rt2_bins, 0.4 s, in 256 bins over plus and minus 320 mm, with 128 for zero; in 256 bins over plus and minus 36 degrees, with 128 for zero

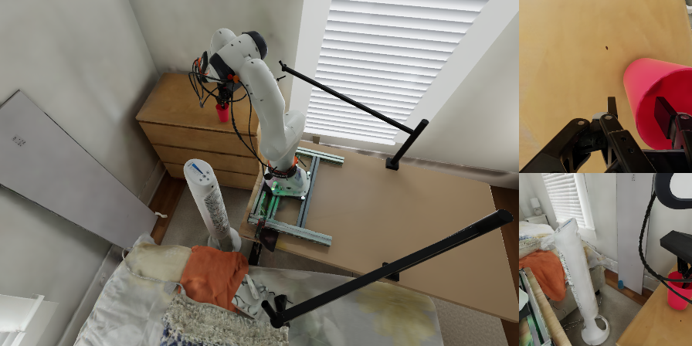R 441 -400 89, 2 9 -100, 26 96 10, 41. Camera -96 664 1097, 16 -53 -83, -96 -29 0

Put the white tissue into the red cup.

0 128 128 130 128 128 128 140
